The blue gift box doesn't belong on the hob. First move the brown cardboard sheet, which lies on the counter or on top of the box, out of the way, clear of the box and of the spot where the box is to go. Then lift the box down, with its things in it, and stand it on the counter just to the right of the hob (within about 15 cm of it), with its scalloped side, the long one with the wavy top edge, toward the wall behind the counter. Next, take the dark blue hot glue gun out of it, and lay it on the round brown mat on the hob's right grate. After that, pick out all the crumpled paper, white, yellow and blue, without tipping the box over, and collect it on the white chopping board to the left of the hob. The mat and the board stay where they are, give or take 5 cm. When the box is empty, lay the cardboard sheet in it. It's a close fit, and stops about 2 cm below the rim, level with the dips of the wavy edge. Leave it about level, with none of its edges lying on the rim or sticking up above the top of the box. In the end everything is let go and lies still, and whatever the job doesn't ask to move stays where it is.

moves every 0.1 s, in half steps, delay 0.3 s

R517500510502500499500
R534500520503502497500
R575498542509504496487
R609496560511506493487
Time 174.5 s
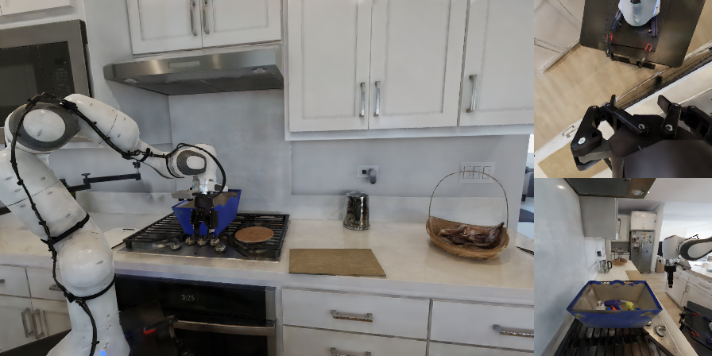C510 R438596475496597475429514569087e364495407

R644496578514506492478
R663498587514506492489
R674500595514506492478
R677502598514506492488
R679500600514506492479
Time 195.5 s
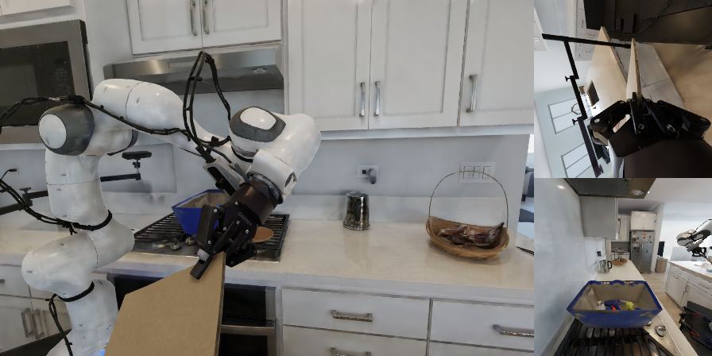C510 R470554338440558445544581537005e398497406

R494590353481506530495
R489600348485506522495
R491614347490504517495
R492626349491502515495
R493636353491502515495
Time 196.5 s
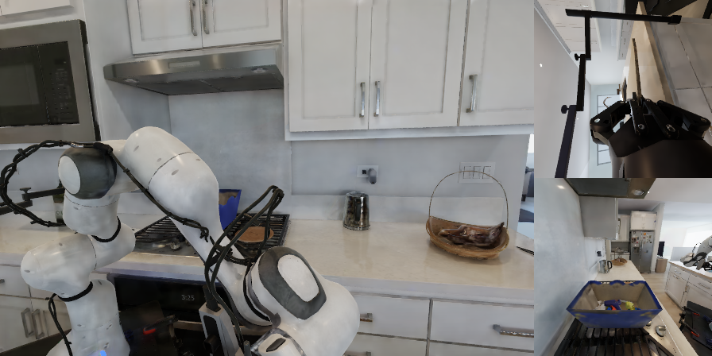C510 R461586286424513436511599507005e425517383

R500630382493502512495
R504620404494502510495
R508610434496502507495
R511602456497502505495
R513590472
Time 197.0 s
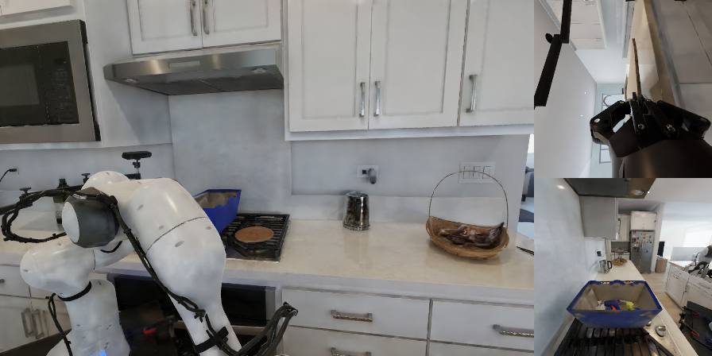C510 R457610261423504436503600502005e434537370

R511582480
R509560485
R505544488
R503530489503502503540
R502524491503502503540
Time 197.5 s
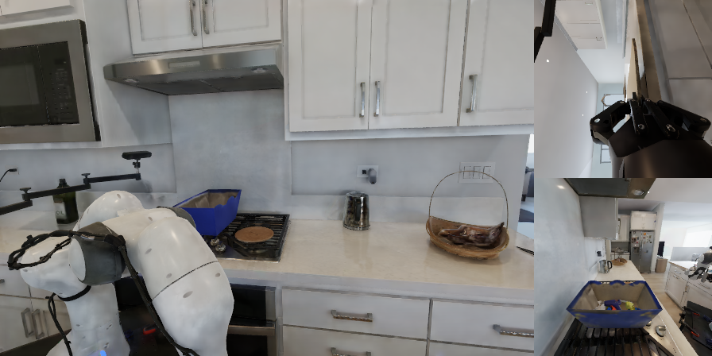C510 R458622257423502436502600500005e438550366

R500524492503502503540
R498524494503502503531
R497520497503502503522
R498510499503502503512
hold
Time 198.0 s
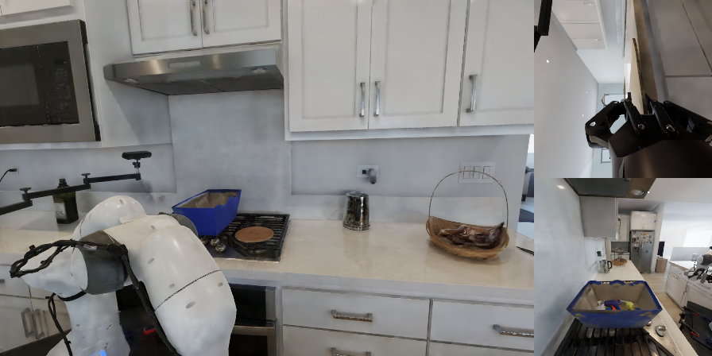C510 R458625256423502436503600500031e439553365

R499494502
R499492504
R497494505
R497496505
R497498505
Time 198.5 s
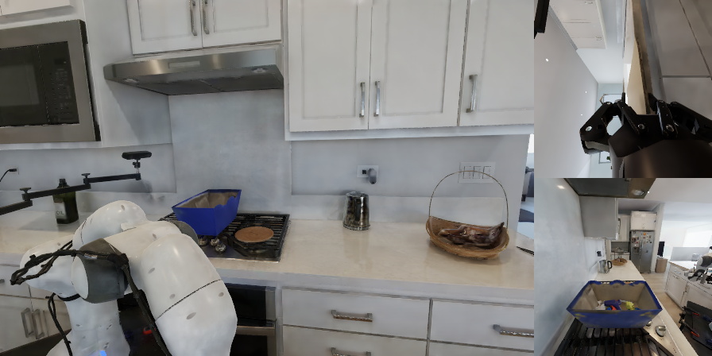C510 R458627255423502436501600501048e439556364

R499500504
R499500504
R499500504
R499500504
R499500504
R499500504
R499500504
R499500504
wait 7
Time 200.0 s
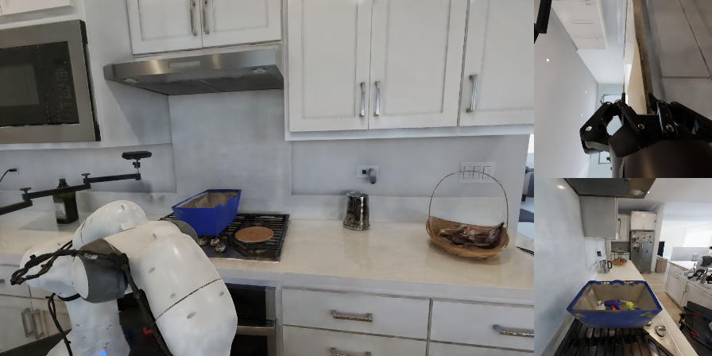C510 R458627255423501437501600501048e439556364

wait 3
R516500512
R534498526
R566496553
R592494573
R601488587501498498500
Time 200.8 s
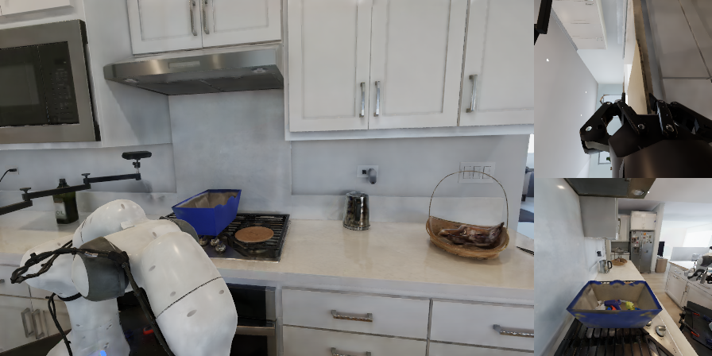C510 R459627256423502437501600501048e440555365

R601486593505496497500
R580478601521486484500
R559468607536474472500
R537450617548466463500
R520436625554458455500
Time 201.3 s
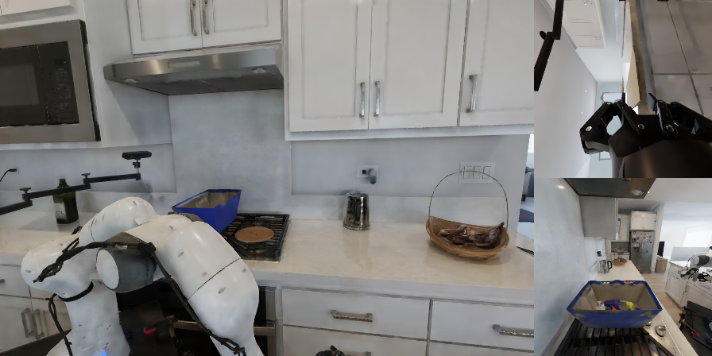C510 R474625272425504435504600503048e443553372

R507428637558454452500
R496432644560452451500
R489438648558452454500
R489442648556452454500
R495442646556450454500
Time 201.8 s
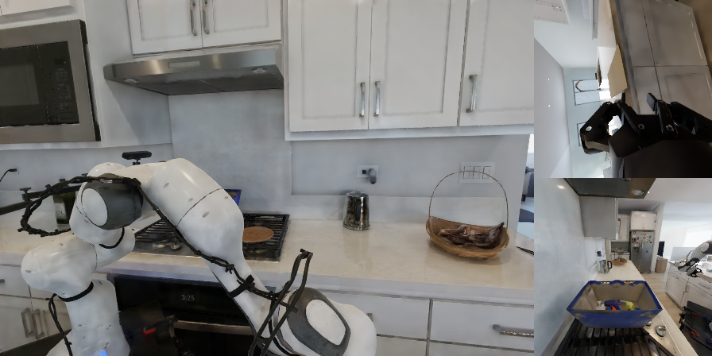C510 R487618294445541427524591533048e432525382

R501442645554450453500
R505440645554452453500
R509438646551452451500
R514436649549452452500
R517434651547452450500
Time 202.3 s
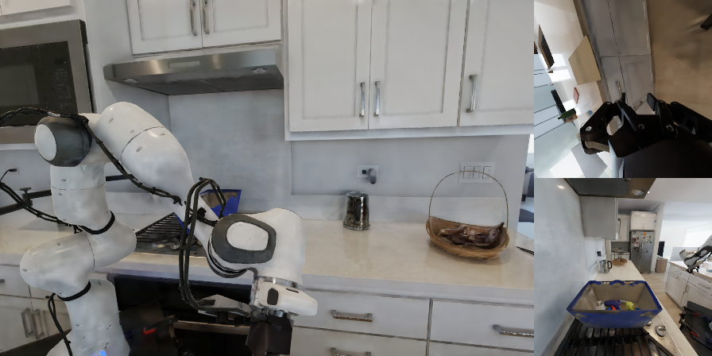C510 R491608323483578440534562571048e403500397

R520434654546452453500
R521434660544452453500
R526434671528450466500
R528434679513450478500
R531436688503450487500
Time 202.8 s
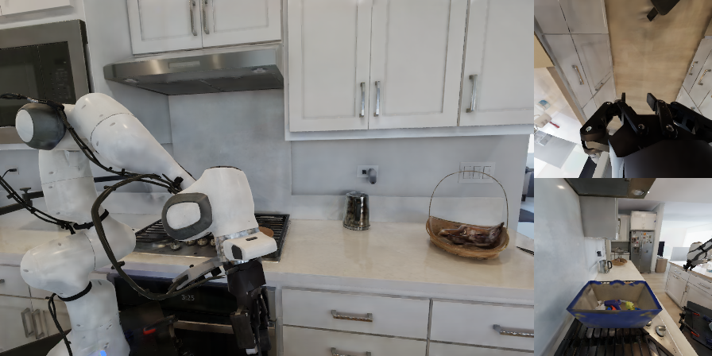C510 R494599354521594473524522595048e380494413

R534438694500452492500
R530440695499452496500
R532442694498452499500
R534444694498454499500
R539444695498454499500
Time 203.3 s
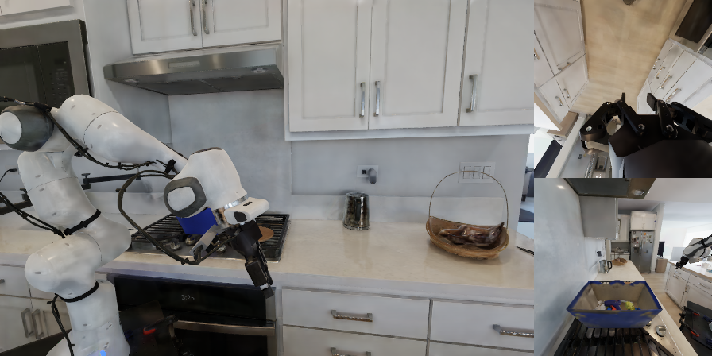C510 R499589394537592492494510599048e364494417

R543444696499456498500
R545446697500456500500
R550448700500456500500
R555450703501456502500
R558454706502458501500
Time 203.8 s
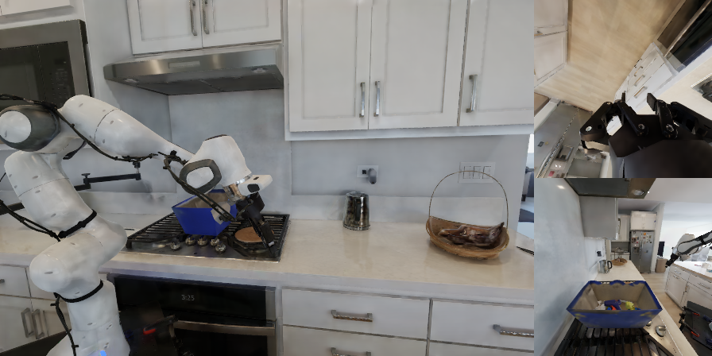C510 R501582429539592501470512595048e361495418

R561454707503458503500
R553456711503456503500
R547456713501456504500
R529456712501452502500
R513456709498450501500
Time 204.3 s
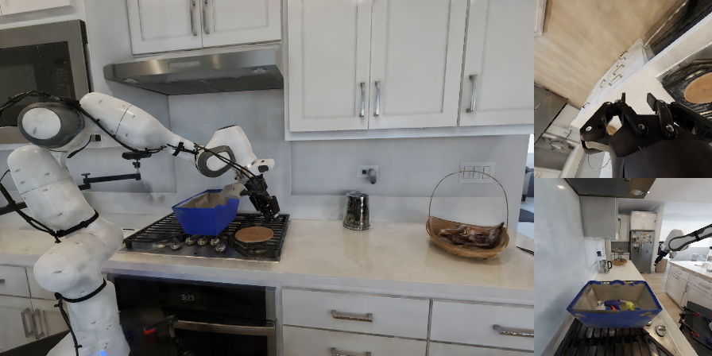C510 R503575466538592511446512583048e369494418

R492458697496454501500
R473460689494458502500
R452462674492466502500
R437464663490474501500
R421466647488482501500
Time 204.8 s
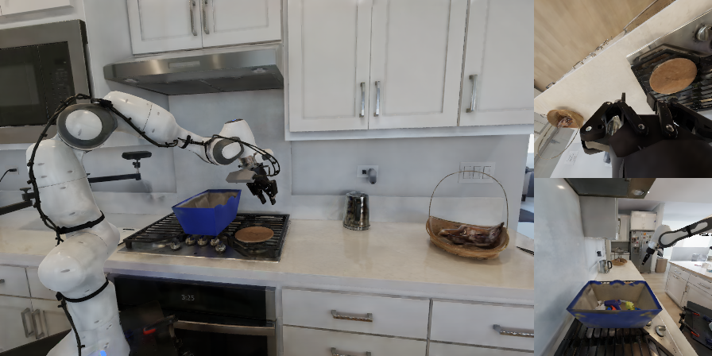C510 R499569505532592521425511565048e381494422

R408468638488486501500
R396470624488488501500
R388472616490488501500
R384474609490488501500
R381474606490488501500
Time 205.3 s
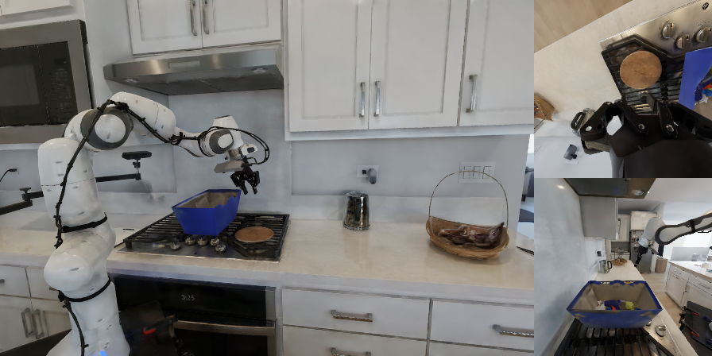C510 R478565533527594520415514550048e385495426

R379474606490490501500
R378474609490490503500
R379474612492490502500
R380476616492490502500
R380478618493490504500
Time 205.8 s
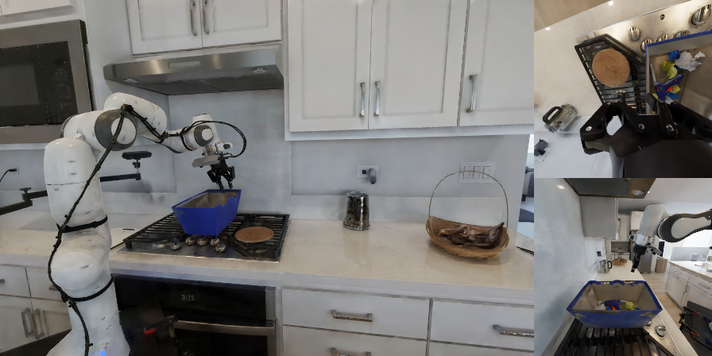C510 R448563552524596514410517541048e385496431

R379480621491490504500
R379480623491490506500
R382482626491492506500
R399486619493494506500
R415492611494496508500
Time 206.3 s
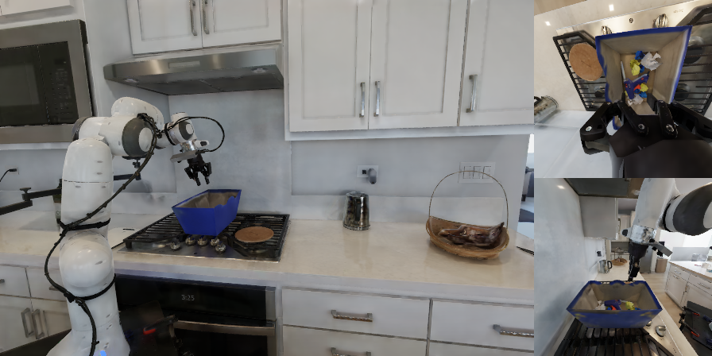C510 R417560568523597510407519530048e389500441

R448496592496500507500
R475500577498502507500
R505502557499506504500
R521500542501506502500
R531500531500508500500
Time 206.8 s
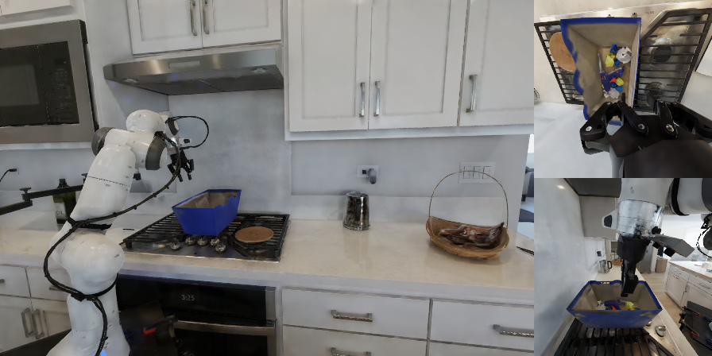C510 R392557582521598506404519521048e390510459

R533498524502508499500
R533498522502506499500
R532500520501506498500
R528500520
R519496518
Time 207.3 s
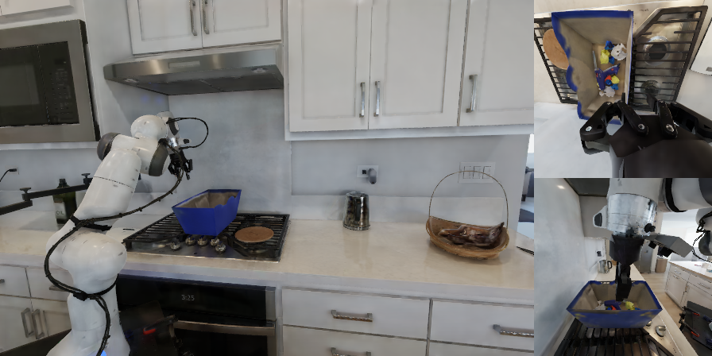C510 R390557586519598505404517521048e389515466

R511492512
R503488505
R502490499
R499492496
R499498496
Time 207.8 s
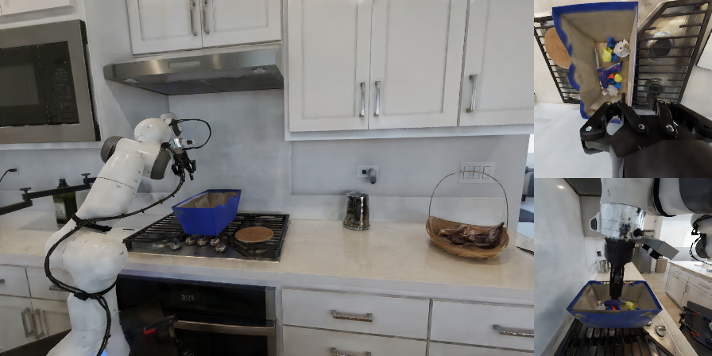C510 R394559589520598505404518523048e390517469

R499500496
R501500496
R501500496
R501500496
R501500496
R501500496
R501500496
R501500496
R501500496
R501500496
R503500497
hold
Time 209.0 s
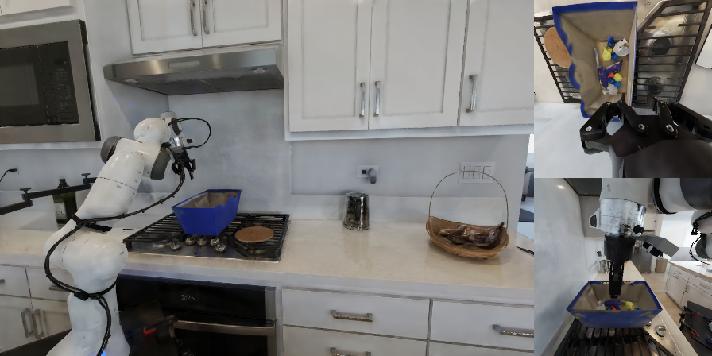C510 R393557589520598506404518523048e390517469

hold
hold
hold
hold
R497500503
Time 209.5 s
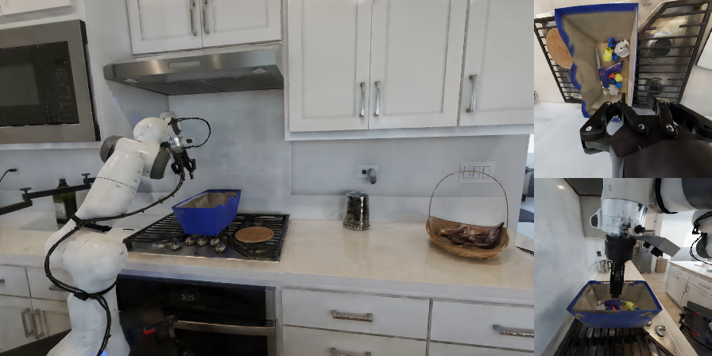C510 R394557588520598505405519523048e390517468

R497500503
R501522502
R502542501
R508578500
R512606497
R511612495
R511606493
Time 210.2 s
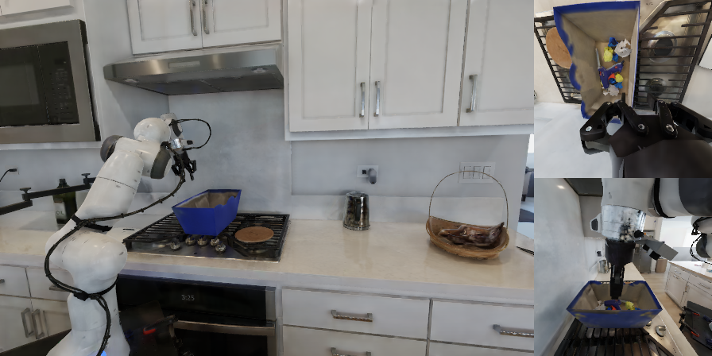C510 R395560588521598505405519523048e390517468

R509596496
R508586498
R506570498
R504558501
R501532502
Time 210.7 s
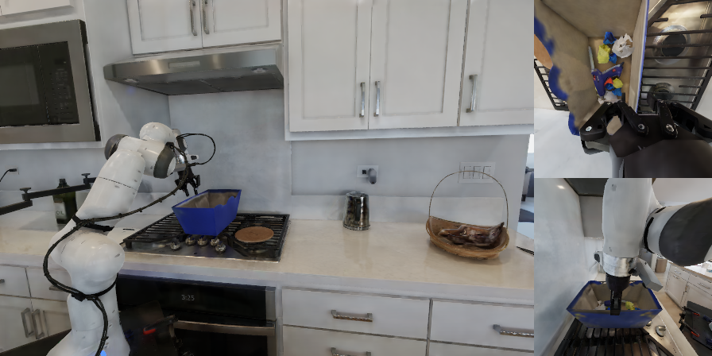C510 R398582589520598504404519523048e395516466

R497514505
R495500505
R494496508
R496494507504502501460
R496496507504502501460
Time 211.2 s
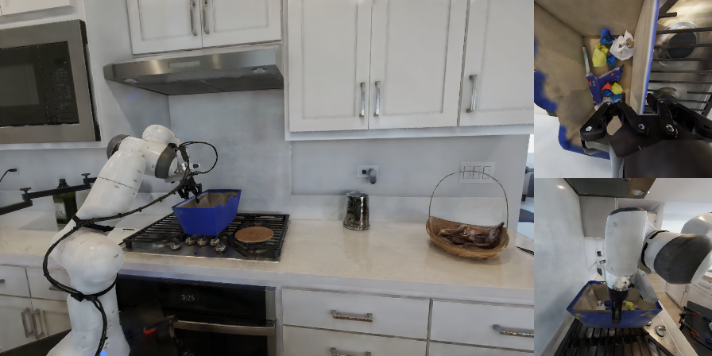C510 R399590588520598504404519523048e396516465

R495496505502502501460
R497498503502500501465
R498500501501500502475
R498500501501500502485
R499502498498500501495
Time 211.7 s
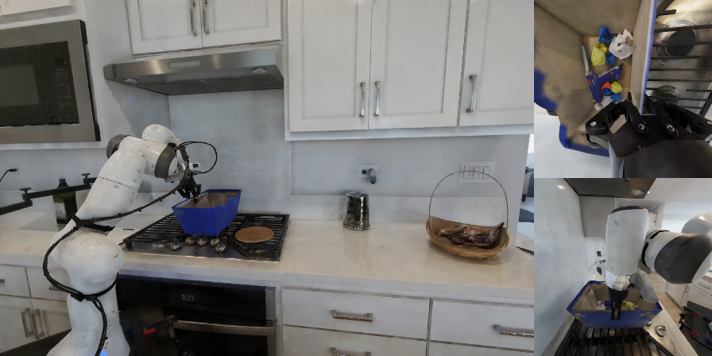C510 R399589589520598505405518524019e396516465

R499502498498500501495
R499502498498500501495
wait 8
R501484498
R503468495
R506444492
R506424492
R505420497
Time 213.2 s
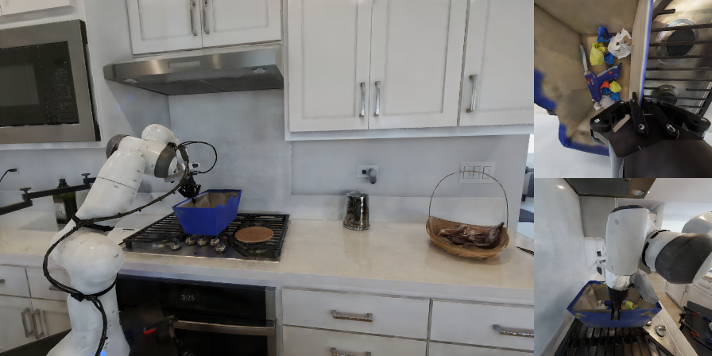C510 R399589589520598506405518524005e396516465

R506420500
R505438505505496497495
R503454505505496497495
R503468505503494495495
R505474505503494495495
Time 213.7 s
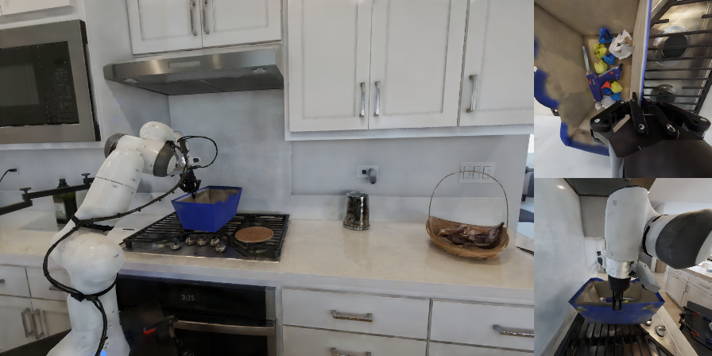C510 R400580587518598504405516526005e395515464

R506474507503494495495
R506474507503494495495
R506476507503496495495
R505480505
R505488503
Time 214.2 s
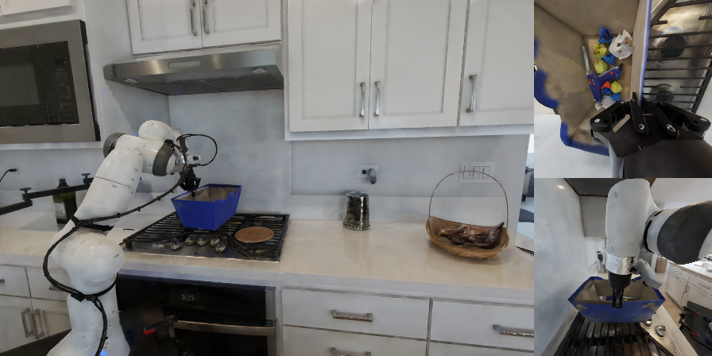C510 R400579587518598504404516525005e395514463

R505496503
R502502501
R502504501
R501504502
R499504502
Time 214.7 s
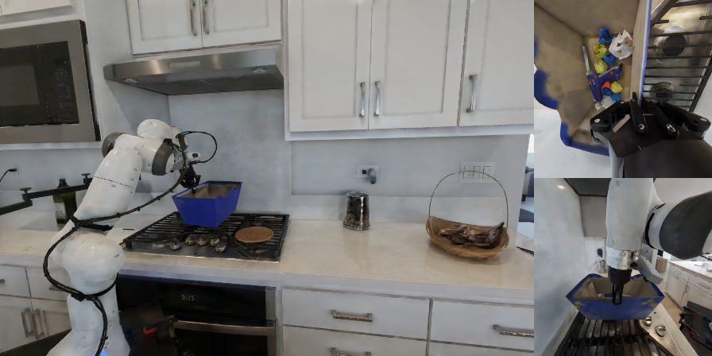C510 R400576587520598506404518524005e394514463

R499504502
R499504502
R512504491501496502495
R526504481501492502495
R557502458501482502495
R583500439501474502495
R612498415502466501495
R629496394502460501495
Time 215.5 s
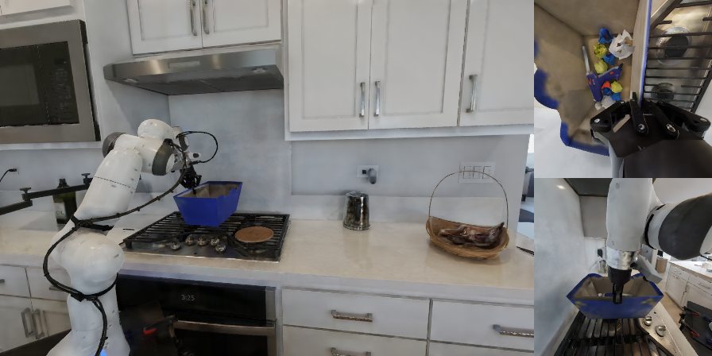C510 R402576587520598505404519521005e395513462

R638496379504458501495
R642496372504456499495
R641498368503456497495
R641500368503456497495
R639500368505456497495
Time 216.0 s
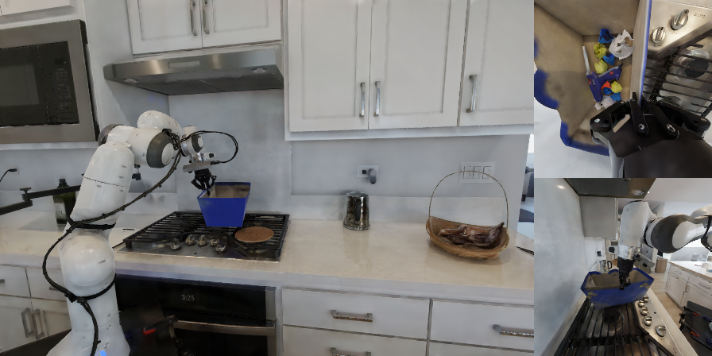C510 R425576574516598509401516498005e399506449

R644500369508454498495
R647498368507454496495
R651496367507454496495
R650496370509456496495
R649496374510458497495
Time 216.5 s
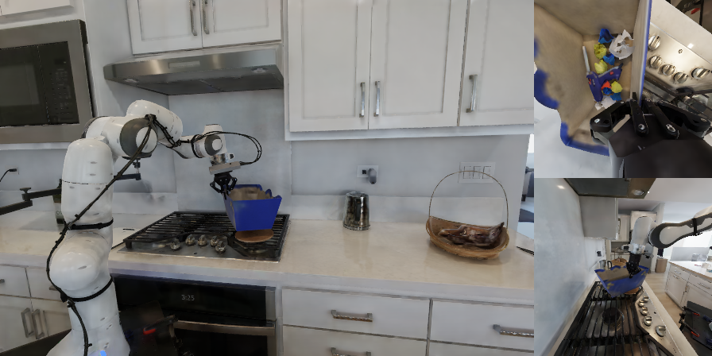C510 R452576552511599512406515468005e396499435

R647496375512460497495
R647496375510460499495
R645496373510460499495
R643494374511460501495
R642494378511460503495
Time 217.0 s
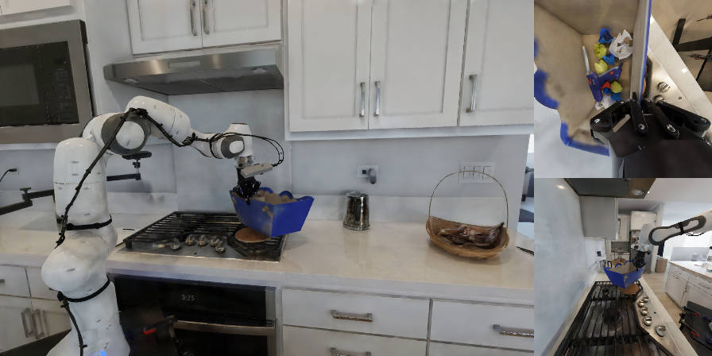C510 R481577527508599515420515441005e397498428

R644494380511460503495
R647496381511458503495
R647498383512458505495
R652498386512458505495
R656498387511458503495
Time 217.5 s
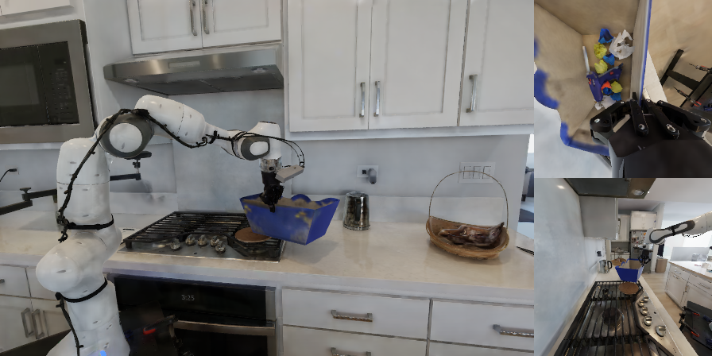C510 R507578499504599515439514422005e404499424

R652500394511460501495
R648502403511464501495
R633510430509468502495
R620518452509470502495
R596536496511478501495
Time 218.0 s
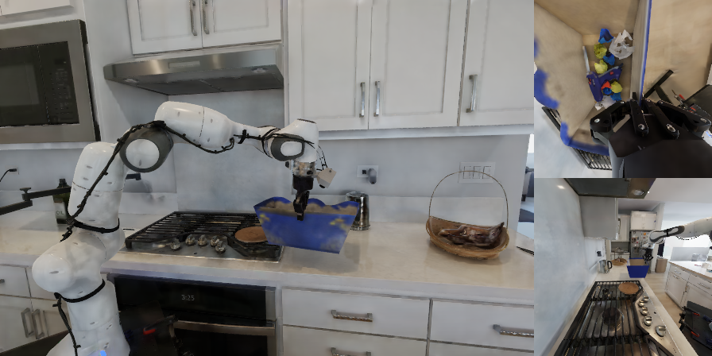C510 R531578474497599516463514408005e421508419

R577550527510484499495
R558556549510488499495
R544556557508492498495
R531548546508494498495
R527542532508498498495e525536502
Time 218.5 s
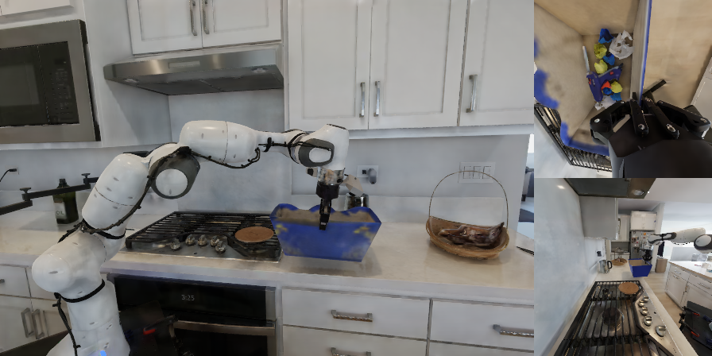C510 R547585466493598516479515403005e437521419

R525538516507500496495e518524491
R525536510509502496495
R522534507509506496495
R518534506509506496495
R514526507509506496495
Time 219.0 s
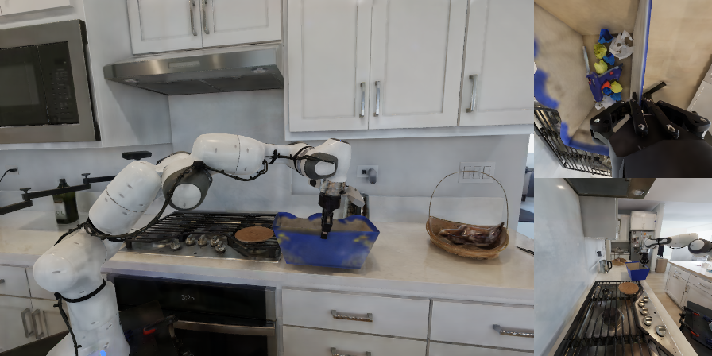C510 R549596472490598515484513402005e443529421

R510520506508506498495
R507518504506504498540
R508516506506504498540
R508516506506504498540
R508516506506504498531
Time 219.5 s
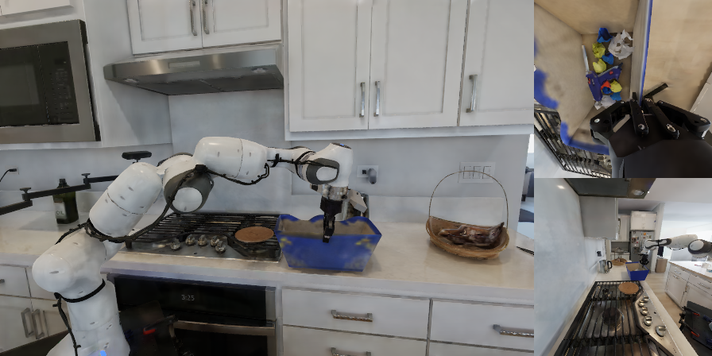C510 R550598472491598517483515403006e444530420

R506512507506504498521
R501508504506504500512
R499504502
hold
R497498503
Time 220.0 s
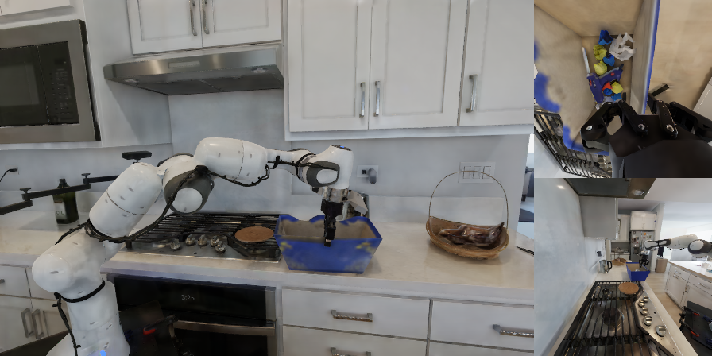C510 R551600472493598518483516403046e444530420

R497496503
R499496502
hold
hold
hold
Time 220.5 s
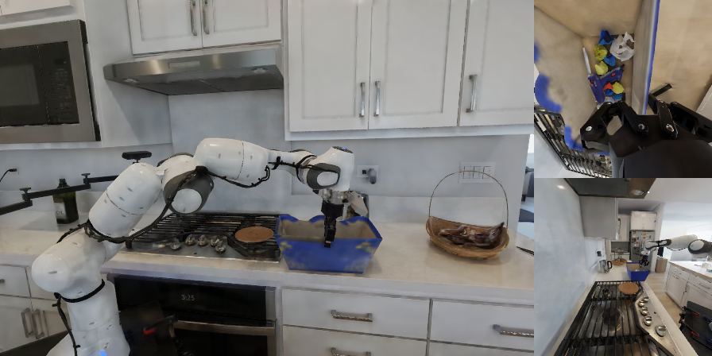C510 R551600472492598520482518403048e444530419

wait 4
R501478496
R502458491
R504426484
R505400478
R505406486499506502500
R506422498499510502500
R504454509499536504500
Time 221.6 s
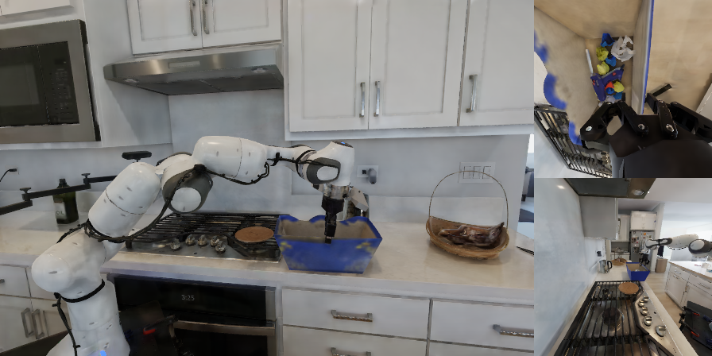C510 R552594471493598520481519404048e443529419

R506478517500560506500
R506494521500586508500
R508498523500600508500
R502500524498608509500
R498500525496612509500
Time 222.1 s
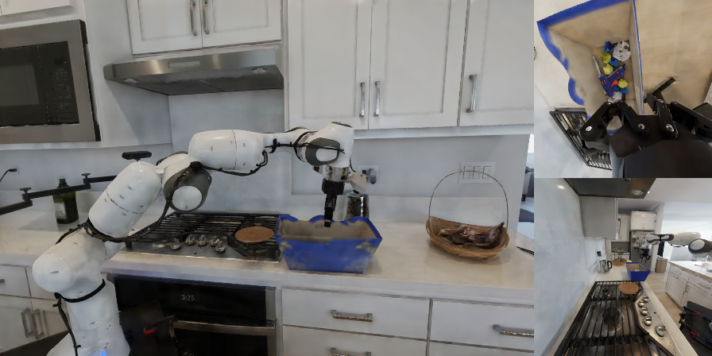C510 R553581472496598522462519409048e443528421

R497502528496612509500
R495504530496614507500
R496506532498614507500
R496508532498614507500
R497510528506612507500
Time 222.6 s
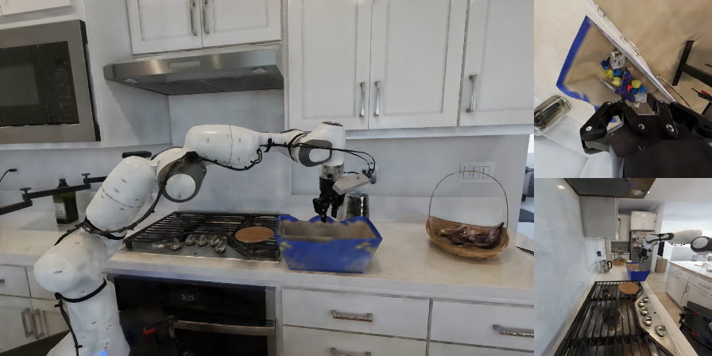C510 R554580479505597522412515454048e439524423

R500510523512612505500
R501510520516612504505
R498510517518612504506
R495510520519612503507
R493510522519612503500
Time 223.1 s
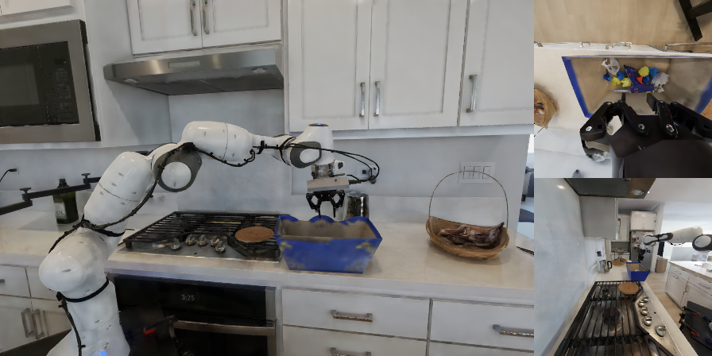C510 R555580486515597518404510525048e434519428

R492512525519610503505
R492512525519608503500
R493512520517596502500
R496512516513584501500
R498512507506564500500
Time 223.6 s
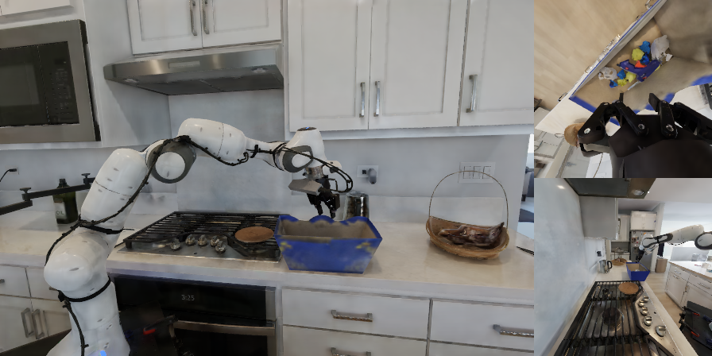C510 R556581492525595518445499583057e429516431

R499510502502548499500
R501508498499528498500
R500508494495514497500
R502508491493506498500
R500508492493502498500
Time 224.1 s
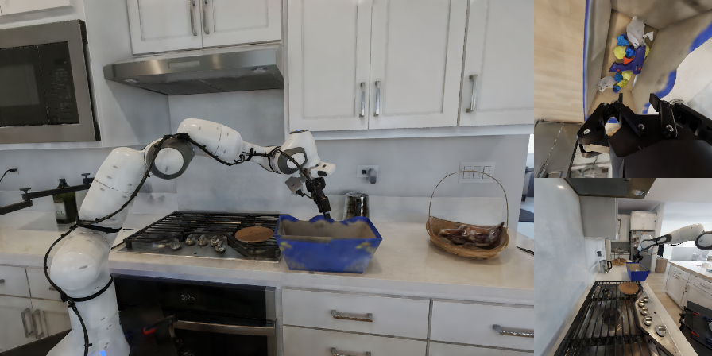C510 R555582496530594514489489599059e427515435

R500508492493500496500
R498508494493498496500
R499508496493498498500
R497504497
hold
